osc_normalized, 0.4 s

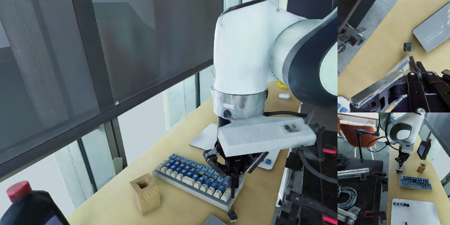R 460 210 117, 1 0 -100, 74 67 1, 8. Camera 352 557 450, 56 -72 -41, -81 -57 -9

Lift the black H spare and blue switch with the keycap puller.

[0.041, -0.039, -0.022, 0.000, 0.000, 0.000, 1.00]
